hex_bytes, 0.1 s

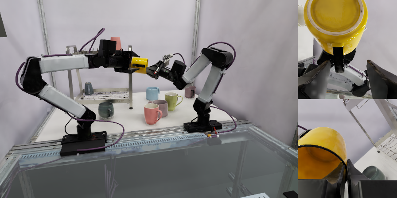R -25 177 1088, -87 -37 33, 2 64 77, 3. L -66 126 992, 52 12 85, 9 -99 9, 58. Camera 469, 0 31 95, 100 0 0

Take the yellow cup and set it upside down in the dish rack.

800800800800800800FFF7EE7DE81E81A7E58075D3
